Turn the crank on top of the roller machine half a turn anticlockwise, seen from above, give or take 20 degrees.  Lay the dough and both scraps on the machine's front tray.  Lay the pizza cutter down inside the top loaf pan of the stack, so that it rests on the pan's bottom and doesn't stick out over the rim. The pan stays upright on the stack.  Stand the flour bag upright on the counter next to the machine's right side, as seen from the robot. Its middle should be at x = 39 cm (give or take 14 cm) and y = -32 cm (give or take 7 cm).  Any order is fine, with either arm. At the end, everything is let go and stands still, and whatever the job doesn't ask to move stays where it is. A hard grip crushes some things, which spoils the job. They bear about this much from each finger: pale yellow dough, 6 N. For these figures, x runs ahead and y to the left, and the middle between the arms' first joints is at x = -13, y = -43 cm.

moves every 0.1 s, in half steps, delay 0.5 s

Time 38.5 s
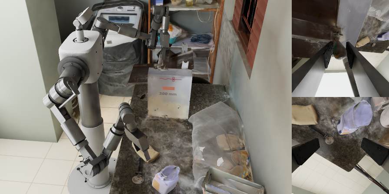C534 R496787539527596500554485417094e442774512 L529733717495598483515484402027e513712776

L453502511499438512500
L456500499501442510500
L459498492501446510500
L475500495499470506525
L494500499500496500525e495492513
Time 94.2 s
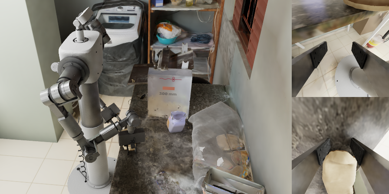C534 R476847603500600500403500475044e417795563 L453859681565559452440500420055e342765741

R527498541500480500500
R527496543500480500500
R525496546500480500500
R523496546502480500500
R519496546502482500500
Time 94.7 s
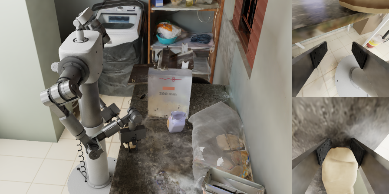C534 R478848610499600499405499467044e421794568 L453859681565559452440500420055e342765741

R511498527500490498500
R503498510
hold
hold
hold
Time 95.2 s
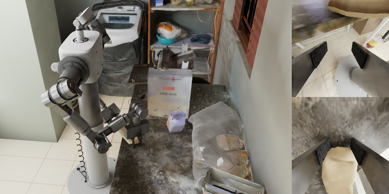C534 R485847622499600499414498450044e429790574 L453859681565559452440500420055e342765741

R504500520500492502500
R510498539500484502500
R513496549502482500500
R509498549500480500500
R503498548500484500500
R501496546502486500500e524484516
R496496537500488500500e523486510
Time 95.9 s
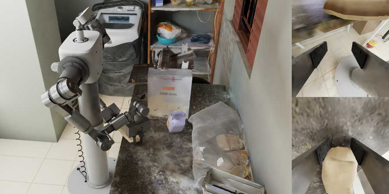C534 R486847627499600499417498444044e432788577 L453859681565559452440500420055e342765741

R493496529500492500500
R492498523
R494500517500498500500
R497500508
Re509498493
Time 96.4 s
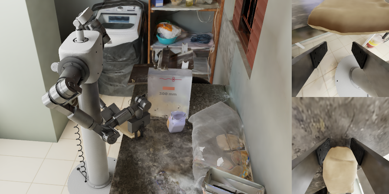C534 R488847639499600499427499431044e438784583 L453859681565559452440500420055e342765741

Re509498491
hold
hold
hold
R496500502 L496498500
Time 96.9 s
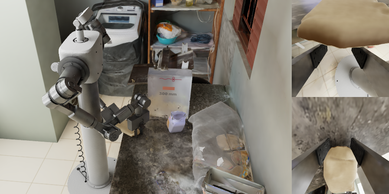C534 R487846644499600499429499429044e439783586 L453859681565559452440500420055e342765741

R492500505 L490498503
R485500514 L481496510500496498500
R480500518 L473494513500494498500
R474498523e500498504 L469494515
R472498525e502498504 L468494521500496500500
R476496523 L474498521
R480496518 L480500516
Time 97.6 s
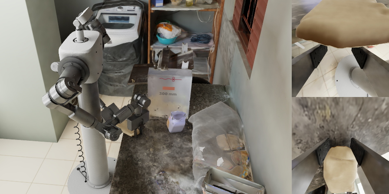C534 R486846644499600499429499429044e440783585 L452859681566558452441501419055e341764742

R487498511 L489500511
R493500507 L494500505
R510500495502488502500e526494481
R520500484504476504500e541490468 L500500502
R517498490511468509500 L502508502504500498500
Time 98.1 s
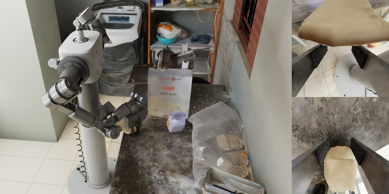C534 R481846650500600499429500429044e439783587 L445858686567558454443501418055e336759745

R516498496516464514500 L504514502507500493500
R512496501526452517500 L506522503509498491500
R513492505536442518500 L508528503511498489500
R510490501544438515500 L510530501513498489500
R506486499550436513500 L514530503513496489500
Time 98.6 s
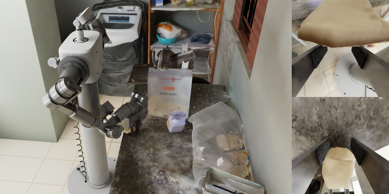C534 R480845651496600503439500420044e442782584 L443858687567558455443502418055e336758747

R500486498555438506511 L514526503509496489500
R498484496559444502511 L514520503507496489500
R487486495556452498512 L512516501507496491500
R479488496554458494509 L510510501505498493500
R469488507545468491510 L506504501
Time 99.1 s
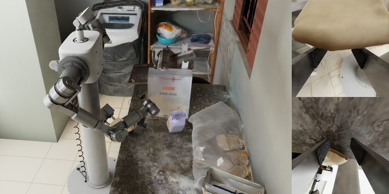C534 R482844651473593526488524404044e451780574 L445865687574556461446515417055e339761742

R456490519537478492508
R471496511520488498500
R492500501
hold
hold
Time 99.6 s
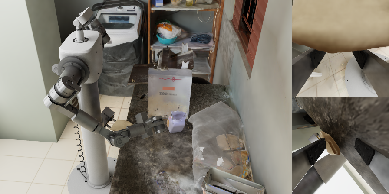C534 R479839651455572553533568435067e453780565 L448869687579552467449524417055e343765737

hold
R494500505504500498500
R489500511506498497500
R484500520
R477500527
R477500527
R480500522
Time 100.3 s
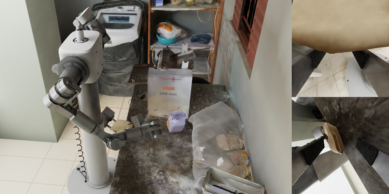C534 R474839653452565558539576447072e448783563 L448869687579552467449524417055e343765737

R488500515
R493500509 Le501504514
R498500502 L498494500500504502500e497500524
R500498498 L496486500498508504500
R502494496 L494474499497510506500
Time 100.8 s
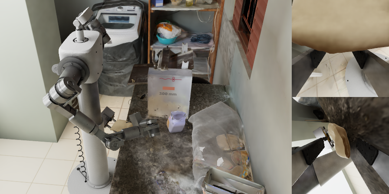C534 R470839658452564560540576449072e446784565 L448869687579552467449524417055e343765738

R504494496 L492466499495510509500
R504494498 L488460499493510511500
R502492498 L488452501489510511500
R500492500 L488450499489508511500
R500494500 L488450499489506513500
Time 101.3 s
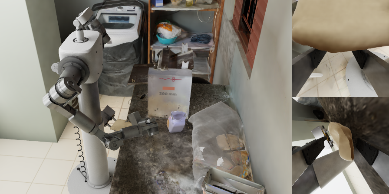C534 R468839660452565559540576449072e445785566 L448867688576554464446523419055e341764742

R498494502 L490454499489504511500
R496496502 L490458497491504509500
R496498502500498500500 L492470497493504507500
R498496502 L496478496494502505500
L495488494
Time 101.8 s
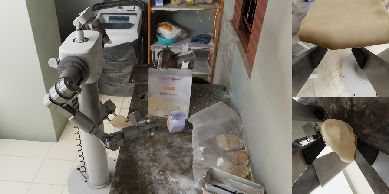C534 R468838659452565559540576449072e445785565 L446855689567558454438511422055e336759749

L497494494
L497496494
L497498494
L499498494
L499496494
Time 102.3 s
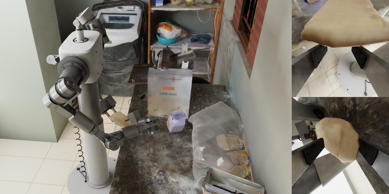C534 R468837660452565559540576449072e445785566 L444848690562560449436501423055e333755752

L500498496
hold
hold
hold
R499496510504498504500 L495498509498500498500
R498492520507496505500 L490498517496498496500
